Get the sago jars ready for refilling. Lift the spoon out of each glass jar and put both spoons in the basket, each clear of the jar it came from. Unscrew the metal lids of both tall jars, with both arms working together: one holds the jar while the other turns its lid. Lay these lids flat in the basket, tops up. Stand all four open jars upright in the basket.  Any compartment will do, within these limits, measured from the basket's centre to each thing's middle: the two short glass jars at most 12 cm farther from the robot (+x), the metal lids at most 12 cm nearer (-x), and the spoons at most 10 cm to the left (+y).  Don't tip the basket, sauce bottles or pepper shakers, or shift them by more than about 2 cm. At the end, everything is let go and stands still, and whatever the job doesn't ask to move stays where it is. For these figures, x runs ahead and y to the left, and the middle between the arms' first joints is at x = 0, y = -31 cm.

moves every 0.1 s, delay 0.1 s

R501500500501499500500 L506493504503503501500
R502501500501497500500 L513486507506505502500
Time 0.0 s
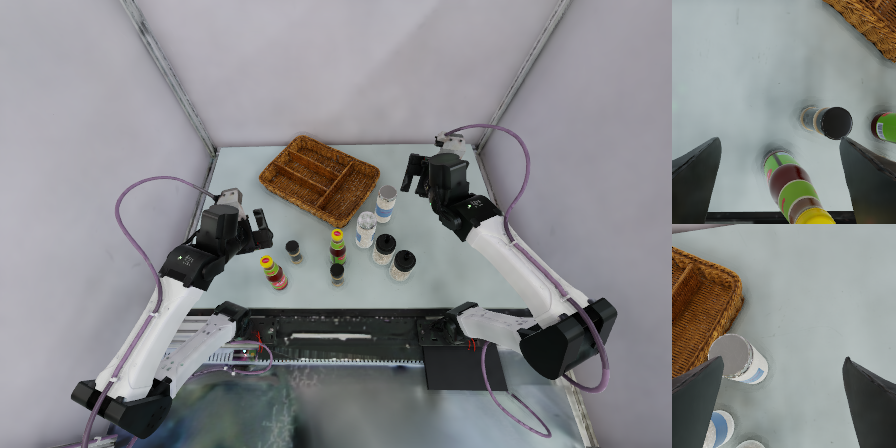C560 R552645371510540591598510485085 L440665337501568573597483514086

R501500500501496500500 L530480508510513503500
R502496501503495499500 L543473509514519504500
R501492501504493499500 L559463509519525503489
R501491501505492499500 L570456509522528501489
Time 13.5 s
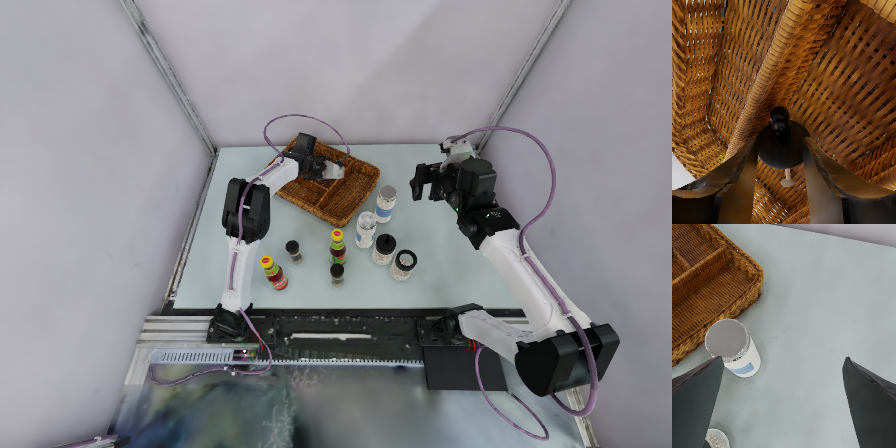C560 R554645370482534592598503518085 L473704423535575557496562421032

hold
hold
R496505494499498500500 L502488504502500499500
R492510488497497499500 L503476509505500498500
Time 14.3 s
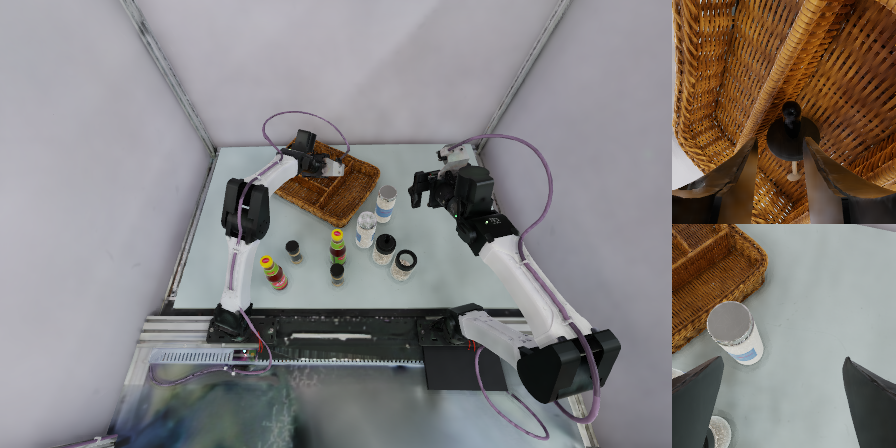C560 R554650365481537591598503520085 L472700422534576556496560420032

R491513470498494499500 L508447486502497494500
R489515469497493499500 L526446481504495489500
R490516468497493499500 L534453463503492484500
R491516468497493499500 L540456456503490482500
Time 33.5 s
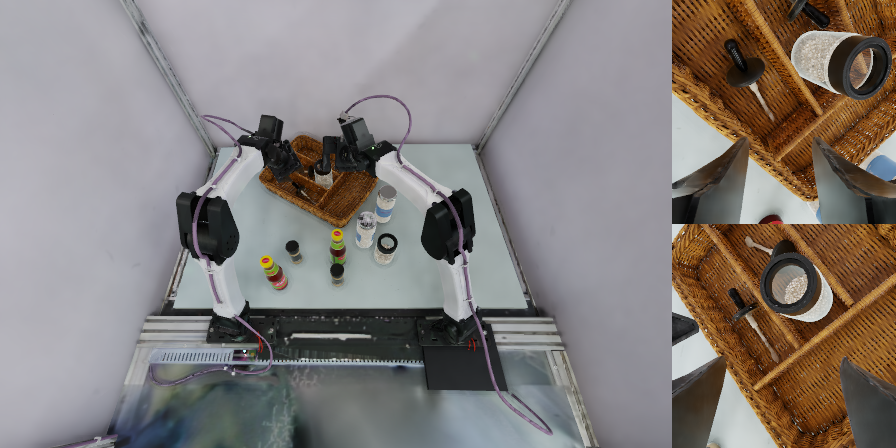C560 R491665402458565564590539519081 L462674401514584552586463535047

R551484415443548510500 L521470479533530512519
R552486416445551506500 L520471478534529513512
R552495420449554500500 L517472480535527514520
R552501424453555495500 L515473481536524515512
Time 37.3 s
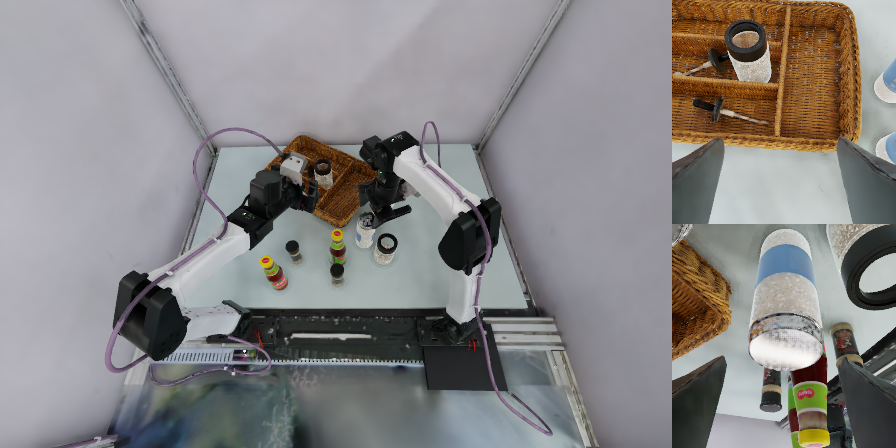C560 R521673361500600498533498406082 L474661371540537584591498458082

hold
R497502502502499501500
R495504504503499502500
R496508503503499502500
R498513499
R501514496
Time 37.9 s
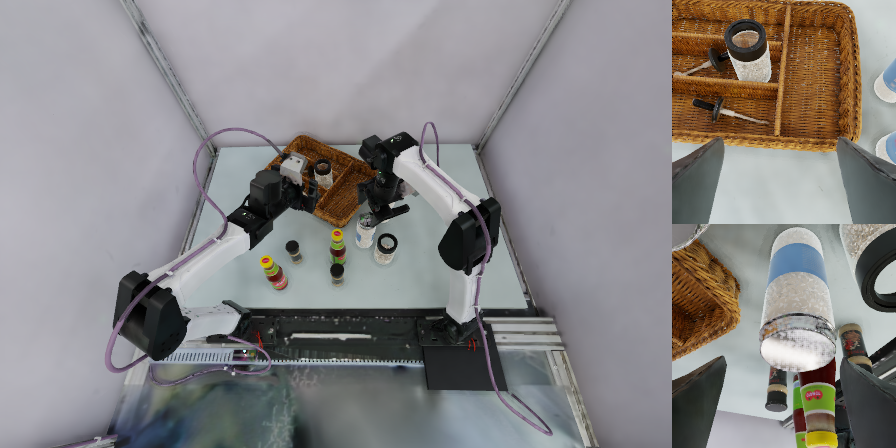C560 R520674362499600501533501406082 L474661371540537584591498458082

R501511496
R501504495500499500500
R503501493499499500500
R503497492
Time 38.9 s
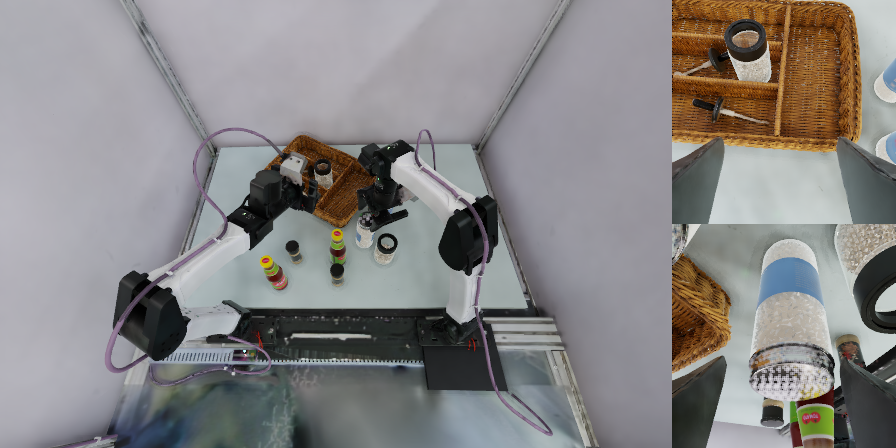C560 R521680361500600498533498406082 L474661371540537584591498458082

R501495497501500500460
R500498498500500500460
R500499499500500500460
R500499500500500500460
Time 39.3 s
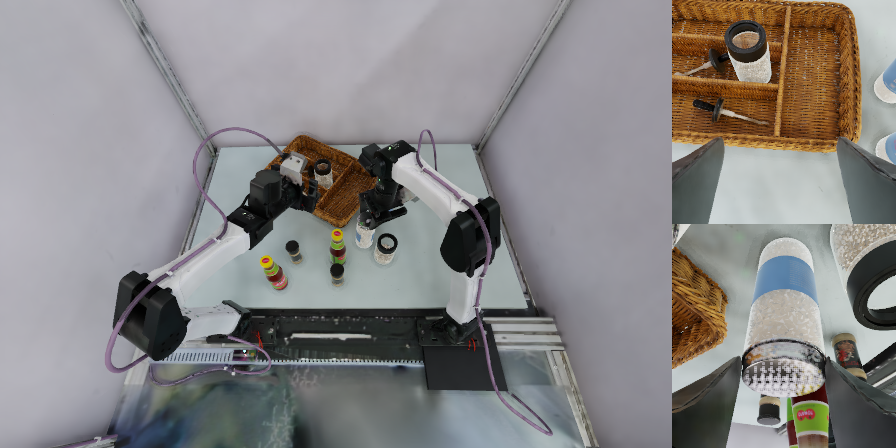C560 R521679361500600499534499406059 L474660371540536584591498458082

R500499500500500500460
R499493502501500501490 L504497492503501500500
R497488504 L508493484506501500500
R499481502 L515488470509504500500
R500473499500500500490 L518484459512505499500
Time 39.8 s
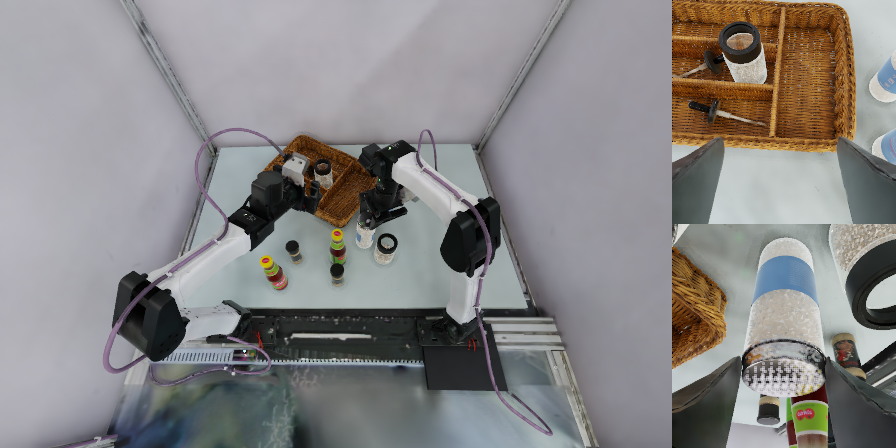C560 R521678360500600498534498406059 L478659367542535584589499455082

R500474500 L520481451514506498500
R500477500 L521481448515506498500
R500487500 L523484445515507498500
R499495501 L523487444516508498500
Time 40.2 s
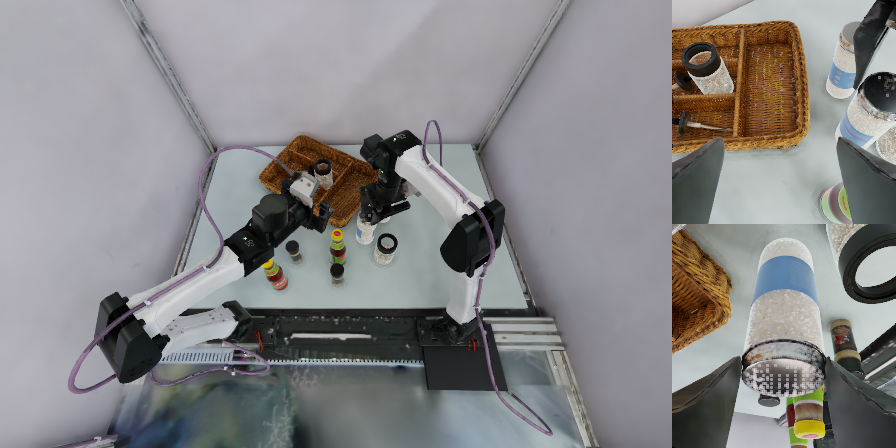C560 R521670360500600500534500406059 L486654351552524582584502446082

R488500488500501501490 L524492443515509497500
R477500474502501502490 L525496443515509495500
R478499447500499501490 L529505445512510494500
R485493427499498500490 L532512447510510494500
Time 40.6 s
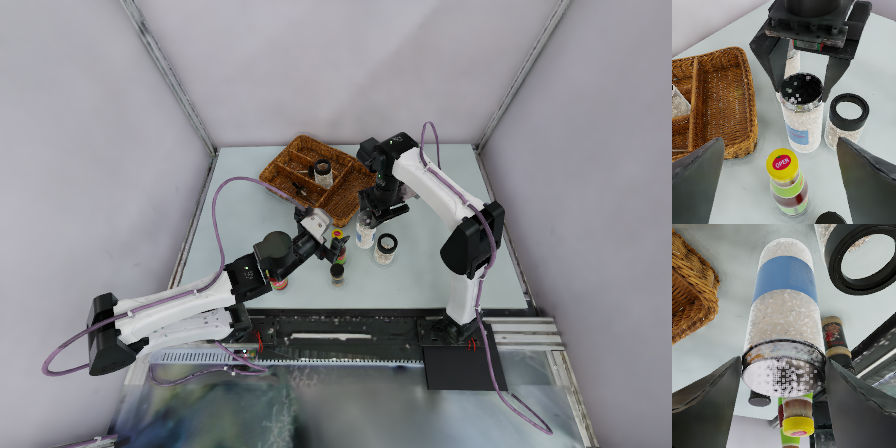C560 R519671354502600498536497407059 L496652329567511573573507432082

R503490429 L534518453505510491500
R518492438500503502490 L536521456502511487500
R539499460500510502490 L540527464499513486500
R551505478501515501490 L544528468497515484500
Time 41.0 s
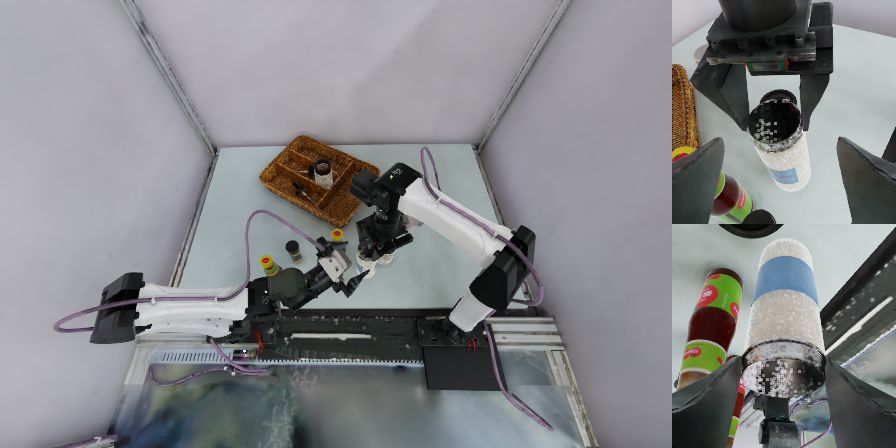C560 R522669327503600496542495409059 L510661310580505559559508420082

R555507490502519502490 L550525483496513482500
R555507497503522502490 L555521492495513481500
R543506500503521503490 L546537500495511487500
R534506501503520503490 L537549505495509493500
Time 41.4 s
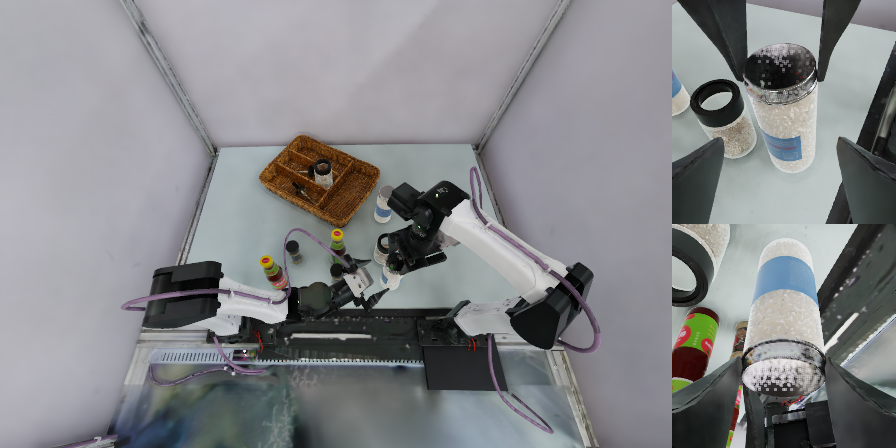C560 R541670321501600497525497403059 L525680307586506551551502414082

R518507505502514502490 L523529507497506493500
R506509507501509501490 L515507504498505493500
R498507510500506501490 L510482501499503490500
R496506511500505501490 L507475500500502489500
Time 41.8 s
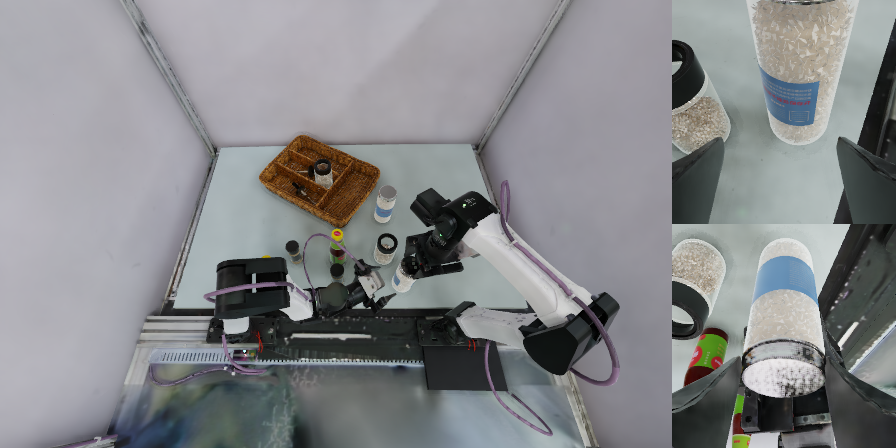C560 R547671319500600499517499401059 L531691309588508547547500412082

R496504511500504501490 L502484500500502493500
R496503510500504501490 L499490500500501495500
R497503510500504501490 L499492500500501496500
R497503509500504501490 L498493501499501497500
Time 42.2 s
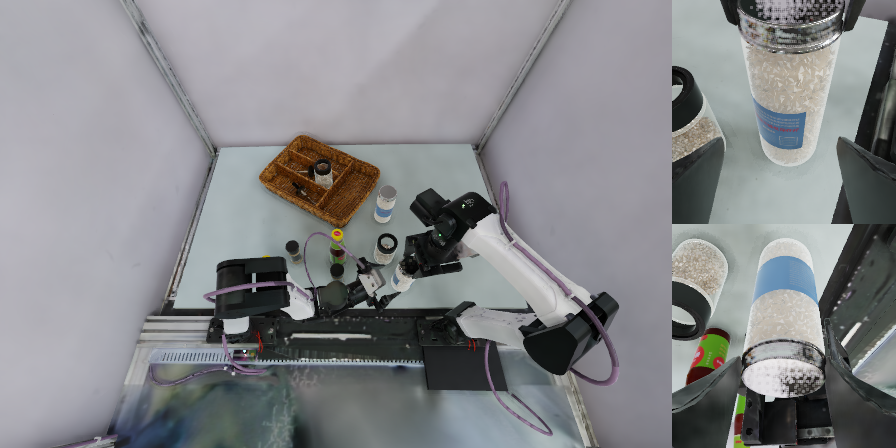C560 R547672319500600499516499401059 L532689309588504546547498412082

R497503509499504500490 L498495501
R498502506 L498497501
R498501504 L498497499
R499498502 L498498498
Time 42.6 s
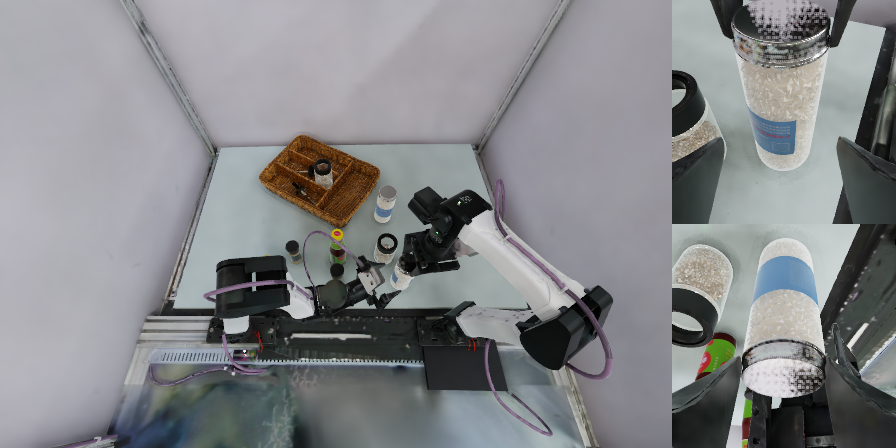C560 R547673321501600498513498401059 L532688309589503546546496411082

R500497500 L498498499
R500497500 L498499499
R500497500
R500498500 L499502499
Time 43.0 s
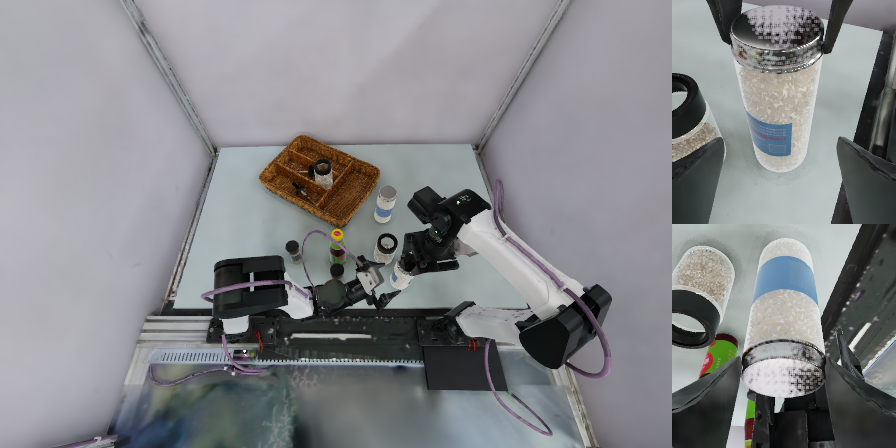C560 R547673322501600498512498401059 L531687309589502546546496411082

R500498500 L499502500
R500498500 L500502500
R500498500
R500498500
R500498500
hold
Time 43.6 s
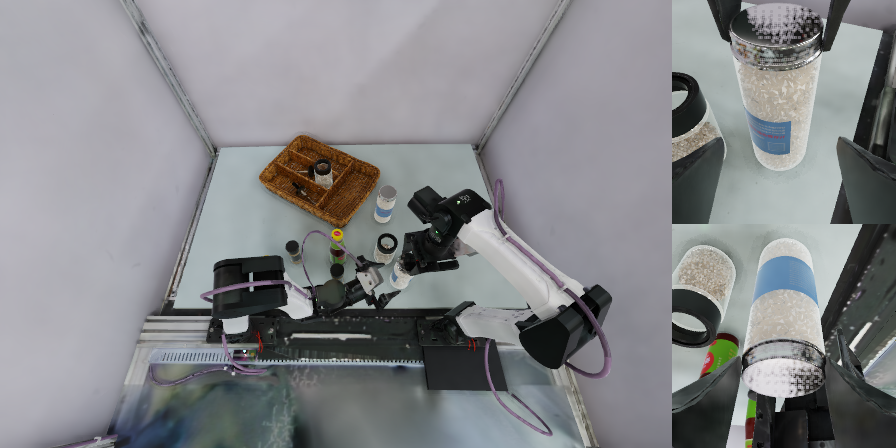C560 R546673322500600499512499401059 L531687309589503546546496411082

hold
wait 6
R498502503502500502490 L505503503
R496505506504500503490 L511505507
R497510506503500502490 L519507510501499501500
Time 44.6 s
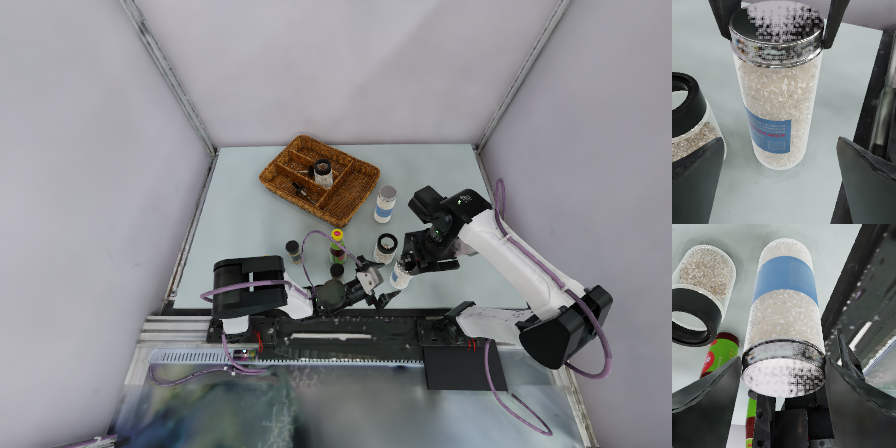C560 R547672322500600500512500401059 L532687309589502546546496411082

R497516504 L526511514
R498521502 L527512514
R499522500 L526511514
R500518499499500500490 L519509511
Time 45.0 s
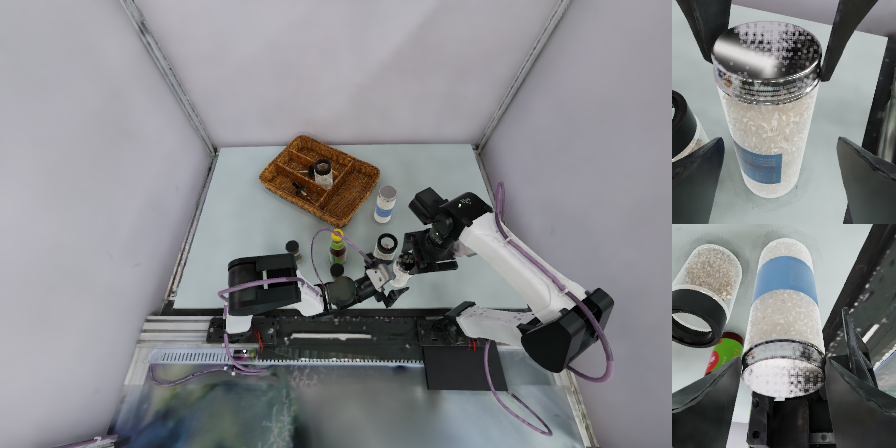C560 R546675322499600501512501401059 L539689312589502547547496412082

R501515497498500500490 L514508508
R500511497 L508509505
R500509498 L505509504
R499509498 L504507504
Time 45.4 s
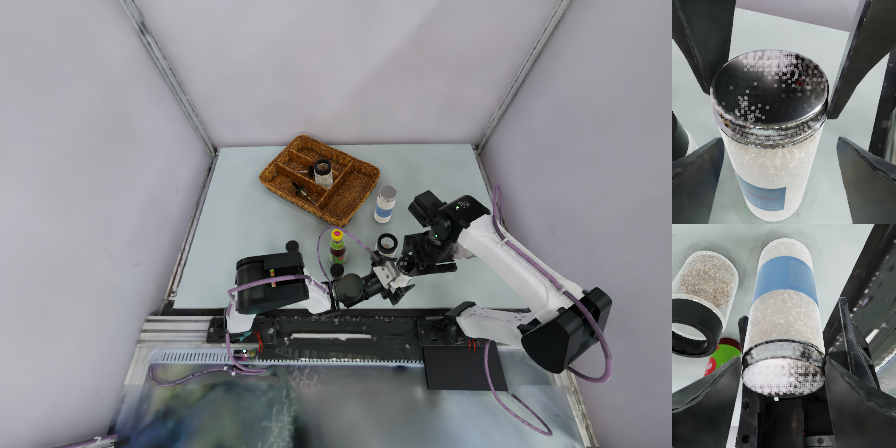C560 R547677322499600501511501401059 L542689313589502546546496411082

R499509498 L503506504
R499509498 L503505504
R499509498 L502505503
R499507498 L501504501500500501460
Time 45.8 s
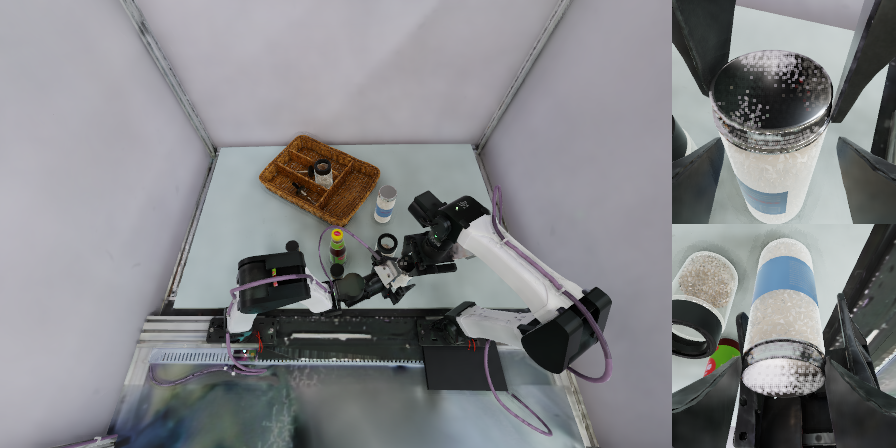C560 R547678322499600500511500401059 L543690314588503547547496412082

R499504499 L501502500500500500460
R499502500 L500500500500500500460
L500499500500500499460
L500499500501500499460
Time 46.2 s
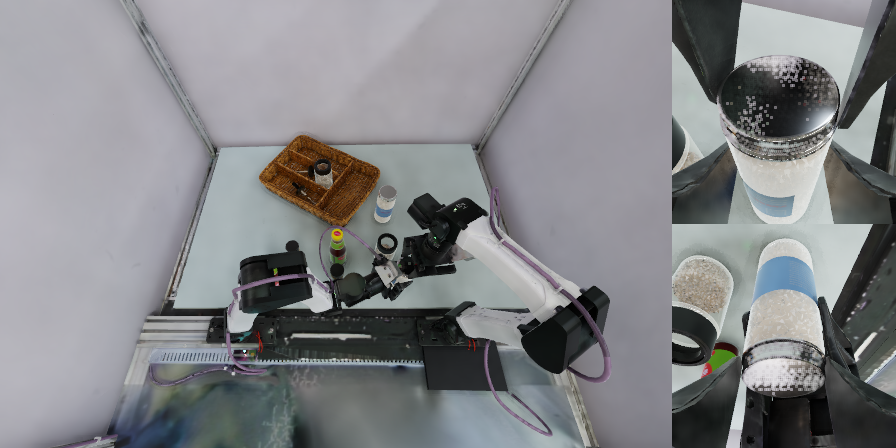C560 R547679321499600499511499401059 L543691314589503546547496412059

L500498500501500499460
R498498503501490500490 L500495500501500498490
R497495506502482500490 L500492500502500497490
R497495507502467500490 L500492500502500497490
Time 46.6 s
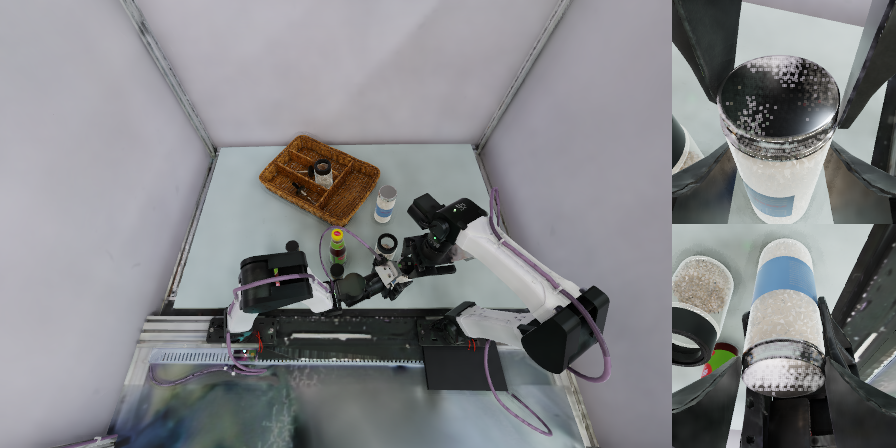C560 R547679322499600500512500401059 L543691315588503547547497412059

R497495506502453499490 L501492498501501496490
R497496503502439498490 L502491495501503496490
R498496498503428497490 L504492490500505496490
R498496498503426497490 L505491490500505496490
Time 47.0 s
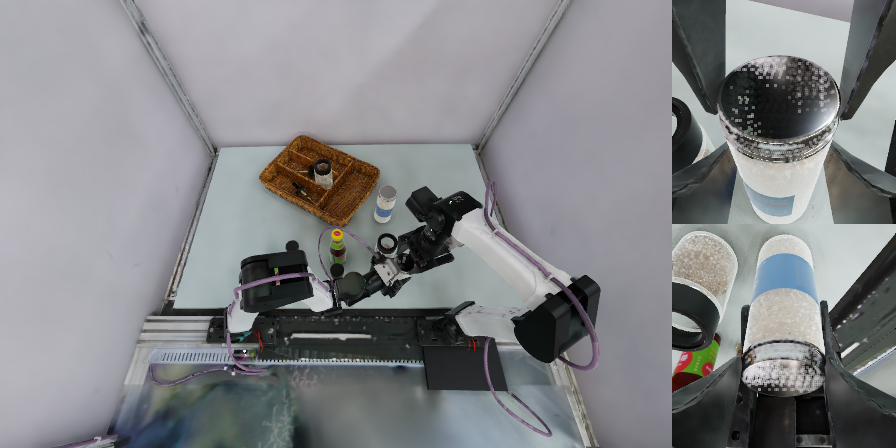C560 R544679325498600500548501412059 L542691317586503551551498414059

R498496498503426497490 L504492490500505496490
R497497499502428497490 L504492492500504496490
R496497501502433498490 L502492495500502496490
R495498502501440499490 L501492498500500497490
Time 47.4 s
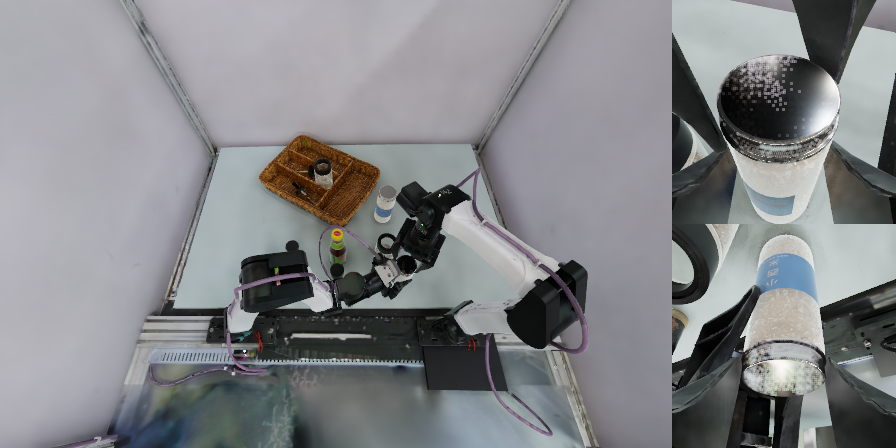C560 R541679325500600501592500460059 L543691315588503547547498412059

R494498502501446499490 L500492499500499497490
R495498501500457499490 L499492500500499497490
R495499501500466499490 L499492501500499497490
R498495498499479498490 L499493502500498497490
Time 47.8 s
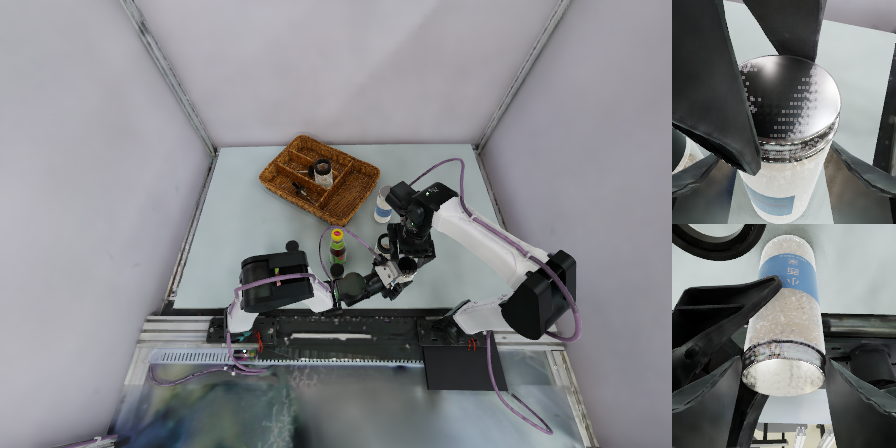C560 R539679323500600500600500503059 L543691315589503546546497411059

R502491495497488497490 L499493502500498497490
R503485497498494498490 L499493502
R503481499499498499490 L499494502
R503480501 L499497503
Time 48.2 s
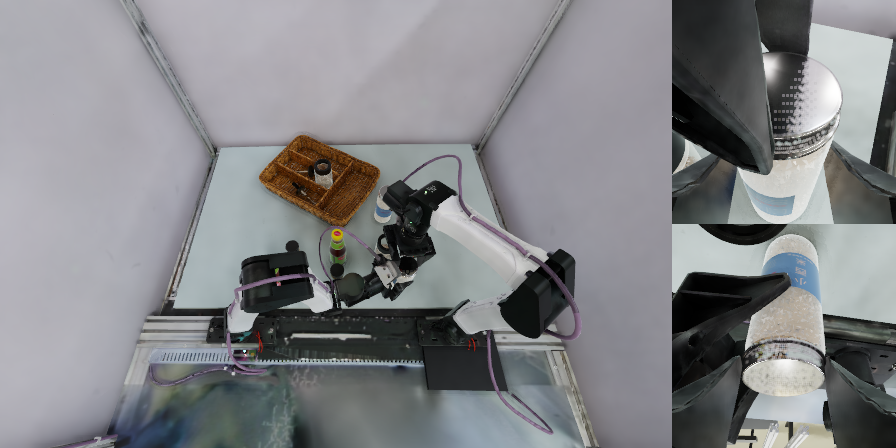C560 R538677323500600500599500512059 L543690314589501546546496411059

R504480502501501499490 L499499503
R506483503 L499498502
R510487503 L499498502
R510491502 L499498502
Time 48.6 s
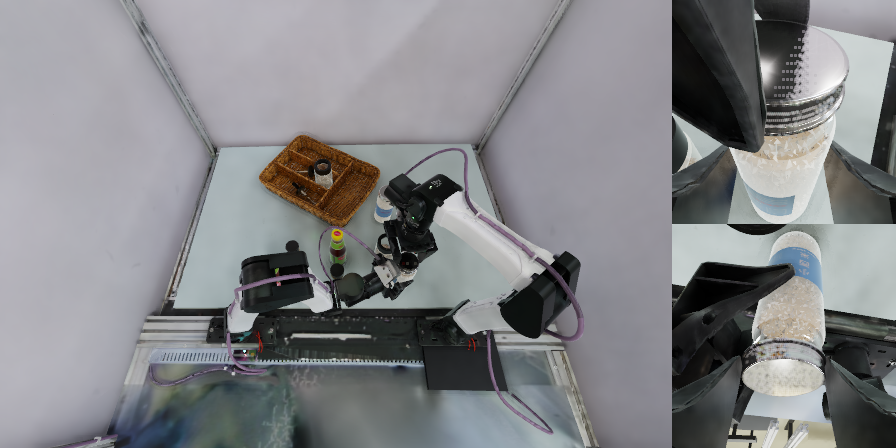C560 R538671323498600501599502512059 L543690315589500547547496412059

R508493501 L499498501
R506495500 L499498501
R505496500 L499498501
R504496501 L499498501
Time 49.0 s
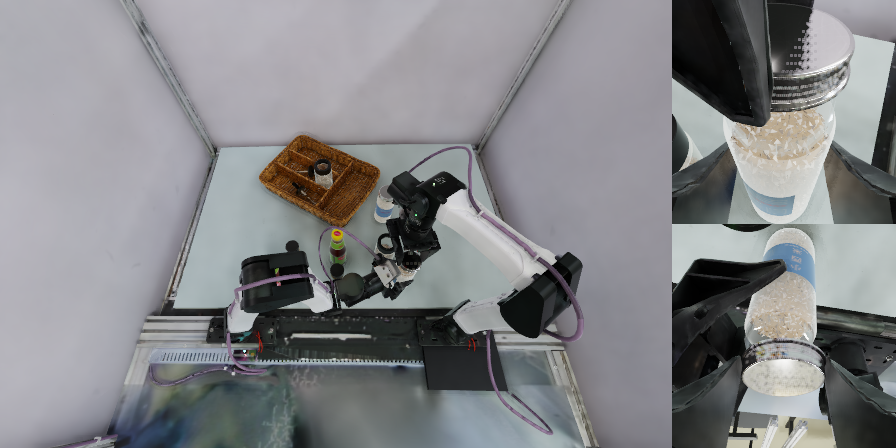C560 R539671324498600501599501512059 L543690315588500547547496412059

R504496501 L499498501
R504496501 L500497501
R503498501 L500497501
R503500500 L500498500
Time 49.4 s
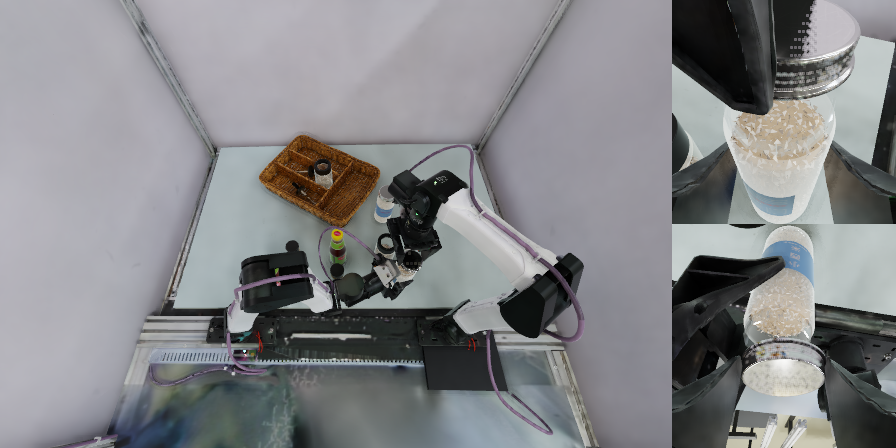C560 R539670323498600501599501512059 L543690315588500547547496412059

R502501501
R501501501
R501501502 L500503501
hold
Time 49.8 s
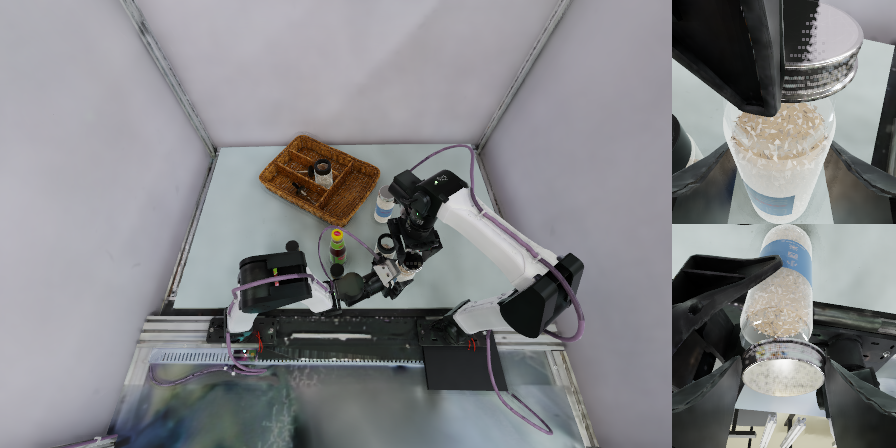C560 R540669323499600501599501512059 L543689315588500547547496412059

hold
hold
hold
hold
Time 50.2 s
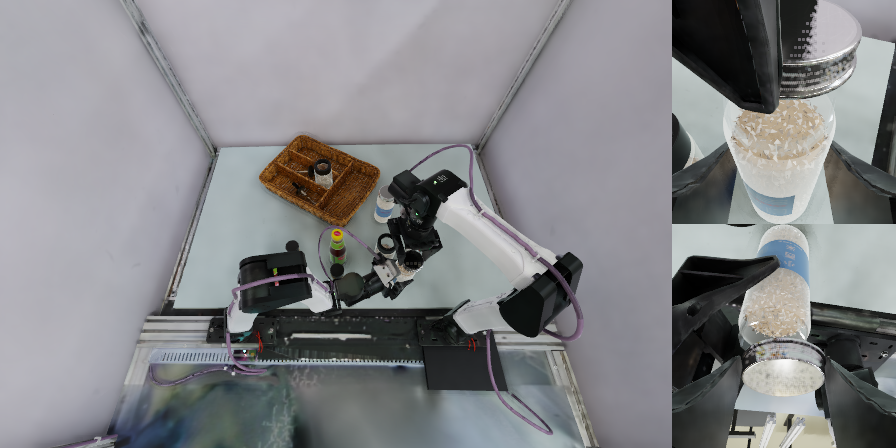C560 R540670323500600500599500512059 L543689315588501547547496412059

hold
R499495506501499501490 L494506497500499505490
R499490512502499503490 L488513495499497509490
R501482517502498504490 L478511495498495513490
R504478517502498504490 L471505496498493514490
R503477523504498506490 L465491502498491514490
